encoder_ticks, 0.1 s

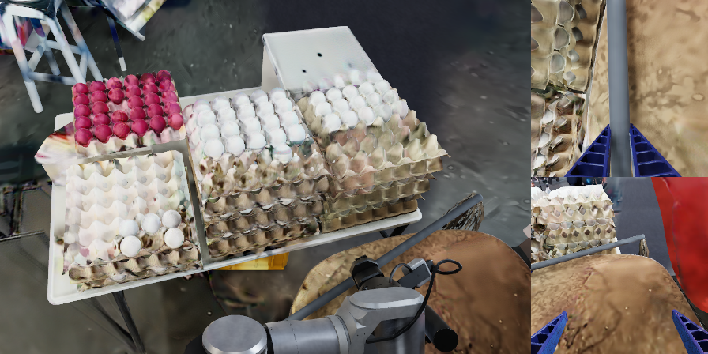R joints 42 -55 -7 -133 -23 2 -65, 334 -318 272, 92 26 -29, 26 -97 -3, 103. L joints -61 22 -67 -83 14 73 67, 501 6 141, 66 -5 -75, -65 -54 -53, 19. Camera 126 224 953, 60 2 -80, 12 -99 6
2530,1428,1970,535,1788,2067,1309,103,1359,2296,1291,1100,2210,2883,2807,19

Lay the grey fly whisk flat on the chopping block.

2530,1428,1970,535,1788,2067,1309,103,1362,2291,1287,1110,2205,2874,2805,0
